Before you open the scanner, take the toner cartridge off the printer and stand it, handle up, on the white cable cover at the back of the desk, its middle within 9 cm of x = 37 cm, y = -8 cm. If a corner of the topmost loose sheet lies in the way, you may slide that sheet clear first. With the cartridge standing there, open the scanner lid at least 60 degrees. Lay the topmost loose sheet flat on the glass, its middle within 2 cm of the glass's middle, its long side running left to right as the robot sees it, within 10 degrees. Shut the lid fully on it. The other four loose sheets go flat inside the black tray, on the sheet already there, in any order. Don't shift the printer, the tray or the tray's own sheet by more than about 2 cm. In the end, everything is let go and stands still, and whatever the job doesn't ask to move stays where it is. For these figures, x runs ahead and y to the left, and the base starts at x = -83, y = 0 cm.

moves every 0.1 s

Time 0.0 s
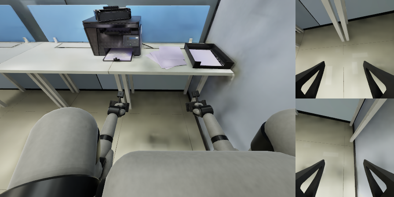C547 R585656380515565574597477500089e572605262 L443658381490566575598520496089e450605263

R500478500500500500490 L500478500500500500492 B500500501
R498456500500500500490 L502457499500501500492
R499442502501500500485 L500442502501501500488
R501442502501500500492 L497446500500500501493
R501446500500500500486 L499447499500500501488
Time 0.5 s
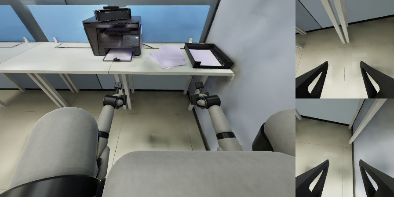C547 R585635379515565574598478500068e575603262 L444636380490566574598519496073e447603263

R500445501500499500491 L500445501501500501492
R500443502500500500485 L499444501501500501489
R500442502500500499491e504490517 L499444501501500500493
R499442502501500500486 L500443501501501500488
R501442502501500499492 L500444502500501500493
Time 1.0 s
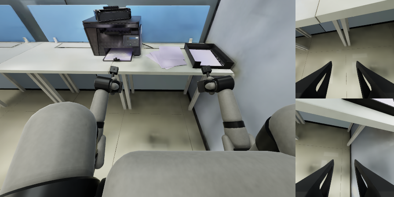C547 R585607379515566574597477500044e578599269 L443609380489566574598520497054e444599269

R500442502501500500486 L501444502500501500489
R498441503501499500491 L501442502501501500493
R500463502501500500495 L503464502501501500495
R499486502 L503487502
R499503499 L502504500
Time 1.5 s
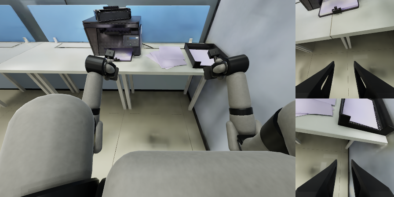C547 R585588380515564576597477500032e581592276 L443589381489564576598521497045e442592277

R500505499 L501506499
R499504499 L502506499
R499504500 L502505500
R499503500 L500503500
hold
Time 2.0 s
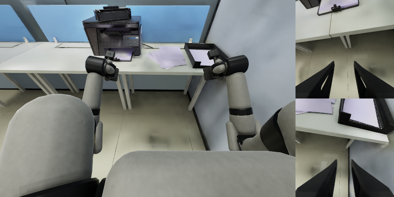C547 R585589380515564575597477500032e581592276 L443590381489565575598520497045e441592277

hold
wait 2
Le487494498
Le475486496
L493498500e478483495
L493494501501498503500e488483494
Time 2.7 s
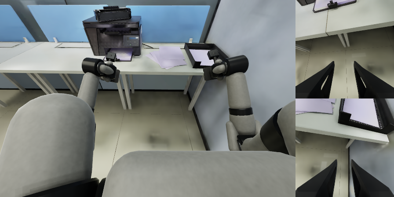C547 R585590380515565575597477500032e581592276 L445592380492567574598519494045e436589276

L494496502501498502500e492482491
R501497500 L493496501e491477490
R500492501 L491499499e491478489
R501494501 L495500499e493480490
L499503499e494482490
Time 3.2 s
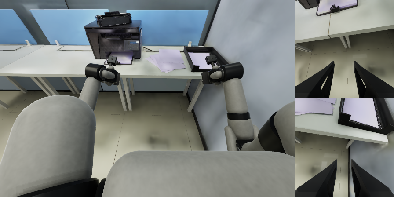C546 R589594384515565575597478500032e584592277 L448596385490566575598520496045e439588277

R500505499 L499503499e495483490
R500503500 L499502499e496483491
Le496483491
L499502500e496482492
L499502500e496482492
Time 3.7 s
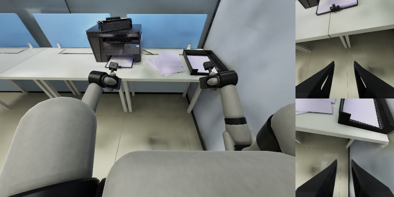C546 R592606384514565575597478501032e587599274 L451608384490566574598520496045e441593274

R500502499 Le497482492
Le497482493
Le497481493
Le497481494
R500502500 Le497481494
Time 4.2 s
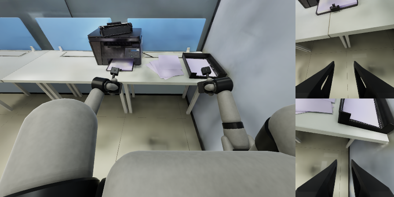C546 R585614383516565574597478499032e576602271 L444615386491566574598520495045e431593273

Le497481494
L500502499e497480495
L500502499e497480495
Le498479496
Le498479497
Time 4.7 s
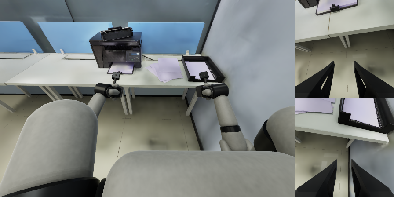C546 R587619383515565575597478500032e579600268 L446621383490566574598520496045e434590269

Le498478497
Le498478498
R500502499 L500502500e498478498
Le498478499
Le498478499
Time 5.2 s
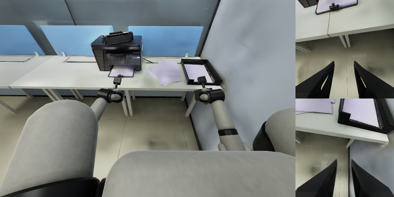C546 R589624384515565574597478500032e578599268 L447627386490566574598519495045e434588271

R500502500
hold
R500502500 L500502500
R500504500 L500505499
R500504499 L500503500
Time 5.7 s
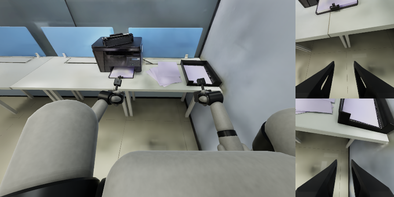C546 R587630384514565575597478501032e578602266 L446632384489566574598520497045e434590269

hold
hold
hold
hold
R495492493497494498500 L501485497499504501500
R490485486494488497500 L501470495498508501500
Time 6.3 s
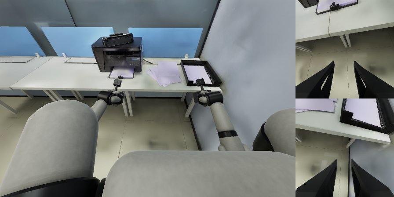C546 R585630382511567574597477506032e580602265 L446631382491567574598521494045e432589269

R493486487494489498500 L503469497499508501500
R494487486494489498500 L500466499499508501500e496496499
R490485483492486498500 L502465495497509501500e496496498
R492485487495489498500 L502471496498507501500
R494485487495489497500 L506474495498508500500
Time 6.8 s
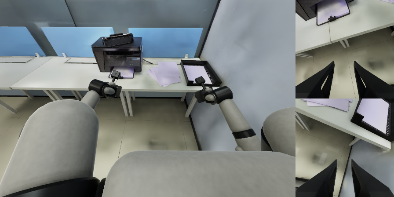C546 R582623376500573568593474527032e593595263 L446617380498569572595523480045e427585268

R490485482492487497500 L502467494497509501500e489485502
R492487485493489498500 L502468497498508501500e493489503
R493484487495489498500 L501465499499508502500
R490484483493487497500 L502466494497509502500
R493487485494489497500 L500470495498507502500
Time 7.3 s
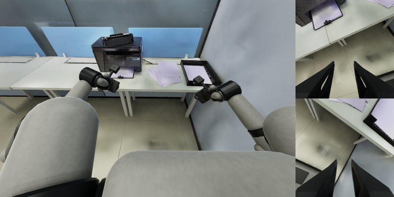C546 R577617368491580559584474548032e604585263 L447603378506573568591524465045e422577269

R493484486494489497500e524467504 L501464498500507501500
R490484482492487498500e526460504 L504465494497509501500
R494484487494489497500 L502472494498508501500e484466502
R495483488495489497500 L501465497499508502500e483460501
R489484482493486497500 L501463495498509502500
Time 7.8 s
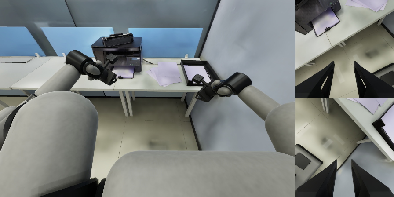C546 R573612361484587547571477566032e613571264 L447589376513576564585525453045e415562270

R490486485494489498500 L502470496498508502500
R493482487495489497500 L502469495498508502500
R490483482493486497500e513452504 L504466493497510501500
R491485485494489498500e511456503 L504471494498508501500
R496481489495490497500 L502466496499507502500e495460497
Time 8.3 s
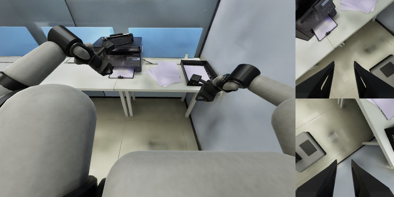C546 R568606354479592534556483581032e618553266 L448575373519579559577526441045e411546270

R492480485494487497500 L505467492496510501500e496456495
R494484487495489497500 L501469495498507501500
R495481489496489497500 L498463498500506503500
R492482483493487497500e500464500 L501466494498509502500
R493484486495490497500e499467500 L501471495498507501500
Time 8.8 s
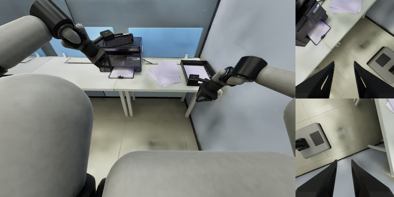C546 R563600345476595518537491593032e619540266 L449562370525583550567523429045e410531268

R496480492498490496500 L499467497499506502500
R497482491496490497500 L502471495497508502500
R494485487494490498500 L502471495498508501500
R497489493498494498500 L501478498501504501500
R497491494498495498500e497481499 L501485498500503501500
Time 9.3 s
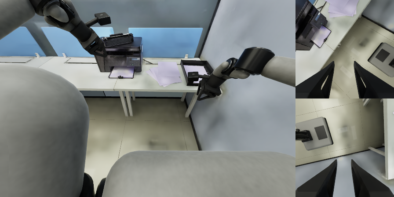C546 R561594341478597509523496597032e619532266 L449551368528584546559523423045e411523267

R497492492497495499500e496480499 L502488497498504501500
R498486497499495499500 L502485497498504500500
R498486498500496499500 L502483498500503500500
R499492496498497499500 L503488498500503500500
R499493496498497499500 L503492498499503500500
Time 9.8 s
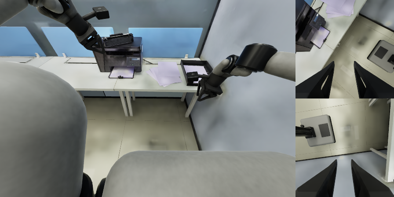C546 R560591339479598504516499599032e618528266 L449546367529586543555523419045e412520266

R498493496499496499500e496484499 L502491498
R498494495498496499500e495483499 L502490498499502500500
R499491499 L503491499
R498490502 L503494500
R498496499 L504497499
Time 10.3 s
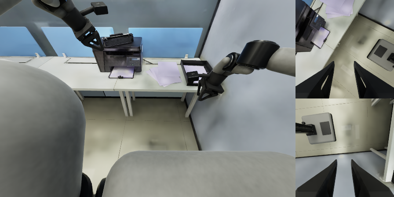C546 R560590338480598503512500599032e617524265 L449543367528586542553522419045e412519266

R498497498 L503499499
R498498498 L503499499
R499498498 L503499499
R499498498 L503499499
R499498499 L503499499
L502499499
L501498499
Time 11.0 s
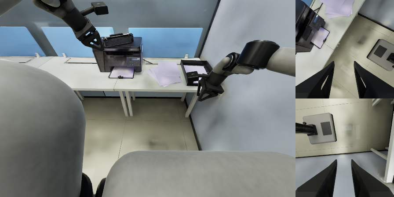C546 R560590337480598502512501599032e617524266 L449543367529586542553522418045e412519266

L501498500
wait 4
B505502500
B510504499
B514505498
B517507498
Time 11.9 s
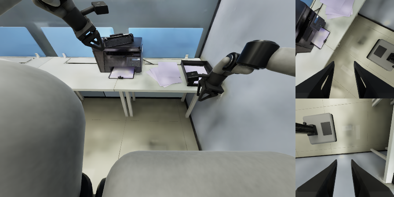C546 R560591337480598502513501599032e617524265 L450544368530586542552522418045e412520268

B518507499
B518508498
B518508498
B518508498
B518507498
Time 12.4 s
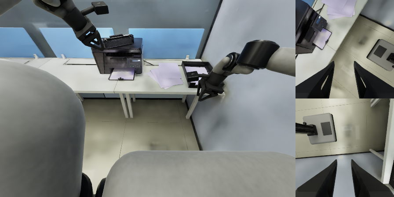C546 R562590338480598501510501599032e621524268 L452543366529586542554522419045e416519265

B518507498
B517507498
B517507498
B517508498
B518508498
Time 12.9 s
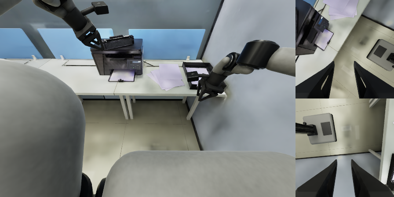C545 R557588337480598502513501599032e614522265 L448541369530586541552522417045e409517269

B518508498
B518507498
B518507498
B518507498
B518507498
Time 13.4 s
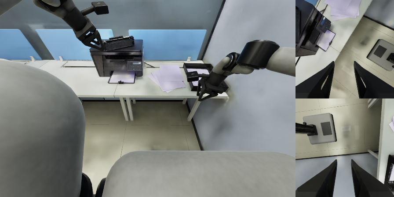C546 R560589336480598502513501599032e617523264 L451542367530586542552522417045e412518267

B518508498
B518508498
B518508498
B518507497
B518507498
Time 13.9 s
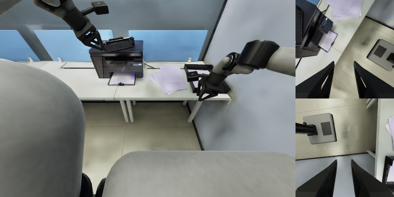C546 R560590336480598502513501599032e616523264 L450543367530586542552522418045e412519267

B517507498
B517507498
B517508498
B518508498
B518508498
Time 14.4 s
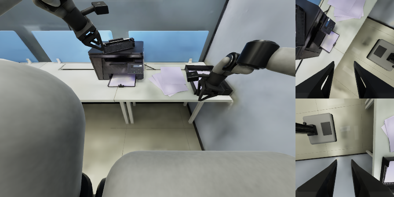C546 R563591336480598502512501599032e620524264 L453544366530586542552522418045e415520266

B518507498
B518507498
B518507498
B518507498
B518508498
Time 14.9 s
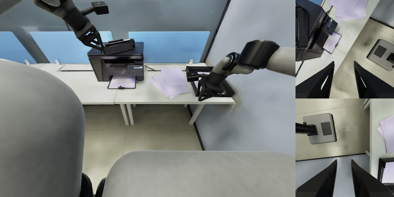C546 R559587335480598502512501599032e616520263 L449540365529586542553522418045e411516265

B517508498
B517508498
B517508498
B518507498
B518507498
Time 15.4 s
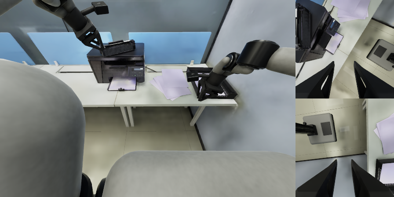C546 R557590336480598502512501599032e614523265 L447543366529586542553522418045e410519266

B518507498
B518507498
B518508498
B518508497
B518508497
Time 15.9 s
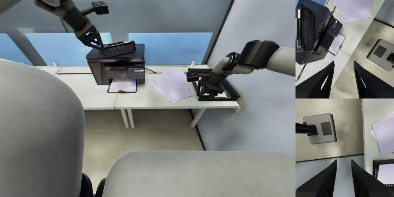C547 R561591336480598501512501599032e619525264 L451544365529586542553522418045e414520265

B518507498
B517507498
B517507498
B517507498
B518508498
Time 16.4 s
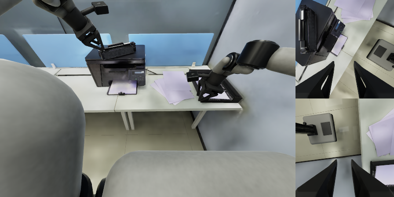C546 R556592333480598502513501599032e613525261 L447545364530586542552522417045e408521264

B518508498
B518508498
B518508498
B518507498
B518507498
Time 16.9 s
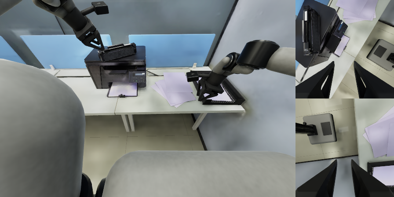C546 R561590337480598502513501599032e617524265 L451543368530586542552522417045e413519268

B518507498
B518507498
B518508498
B517508498
B517508498
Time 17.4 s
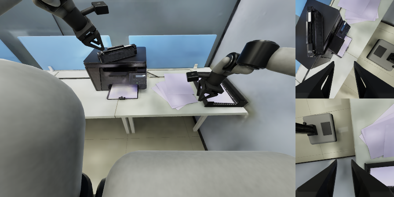C546 R561589336480598502514501599032e617522264 L452542368530586541551522417045e413518268

B517507498
B518507498
B518507498
B518508498
B518508498
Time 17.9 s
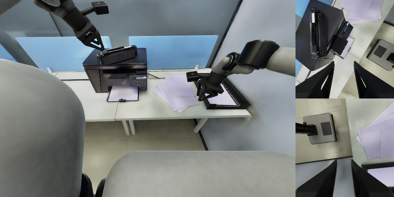C546 R560590335480598502513501599032e616523263 L450542367530586541552522417045e412518267

B518508498
B518507498
B518507498
B518507498
B518507497
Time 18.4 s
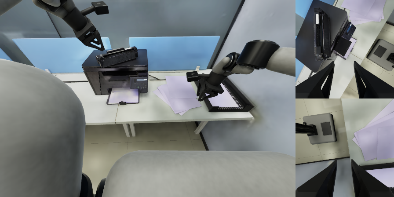C547 R560586332480598502513501599032e617520260 L451539363530586542552522417045e412515263

B518508497
B517508498
B517508498
B517508498
B518507498
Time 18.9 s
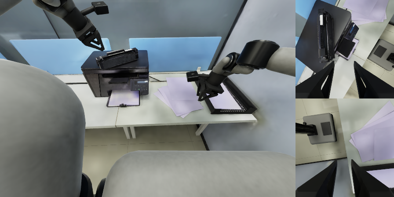C546 R559590338480598501512501599032e617523267 L449543368529586542553522418045e412519267

B518507498
B518507498
B518507498
B518508498
B518508498
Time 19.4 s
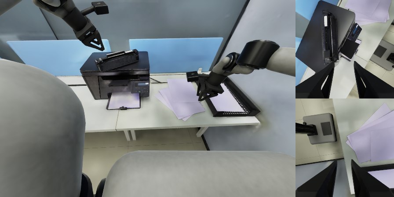C546 R563590335480598502512501599032e620524264 L453543366530586542552522418045e416519266

B518508498
B518507498
B517507498
B517507498
B517508498
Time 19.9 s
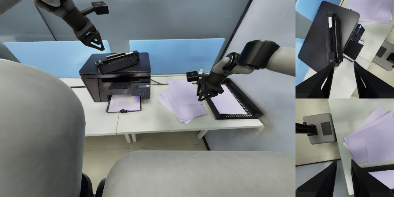C547 R562589336480598502512501599032e618523264 L452542366530586542552522418045e414518266

B518508498
B518508498
B518507498
B518507498
B517507498
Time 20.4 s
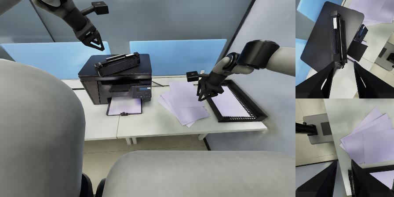C546 R561589338480598502512501599032e618523266 L451542368529586542553522418045e413518269

B517507498
B517508498
B518508498
B518508498
B518507498
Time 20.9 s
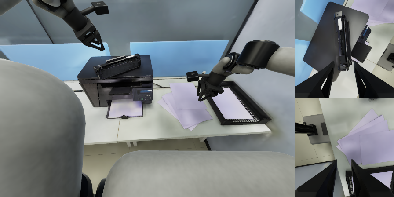C546 R563589340480598502512501599032e620523269 L453542371530586542552522418045e415518271

B518507497
B518507498
B518507498
B518508498
B513506498
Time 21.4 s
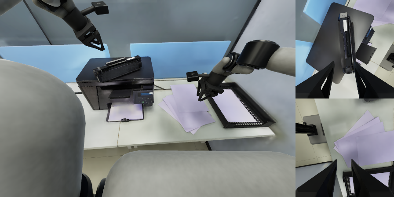C546 R561588335480598502513501599032e618522263 L452541366530586542552522417045e414517266

B508504499
hold
hold
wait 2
L507511505501498503500
L515522510501496506500
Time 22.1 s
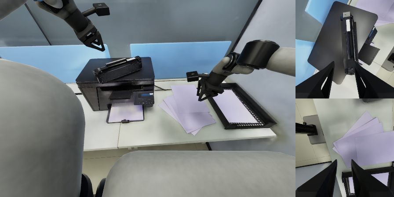C546 R562592336480598502513501599032e618526265 L453548368526586543554524419045e415523269

L522527511501496507500
L522525512502496507500
L518519513503496507500
L516516511502498505500
L511513509502499502500
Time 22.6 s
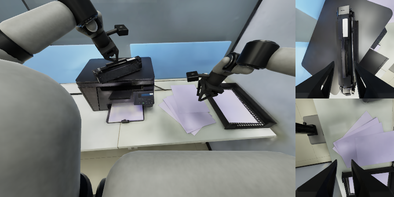C546 R562592336480598502513501599032e618526265 L462561373515588545555530422045e419530279

L504510509
L501511508501498501500
L501511507e504500505
L501507504e503497503
L500503503
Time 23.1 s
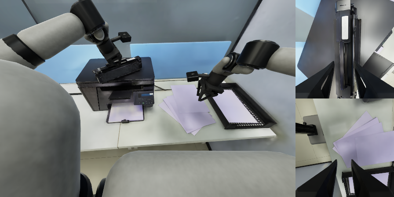C546 R562592336480598502513501599032e618526265 L462568375513589545557530424045e420532281

L501499505
L501502506
L500504506
L500504506
L499503504500500501460
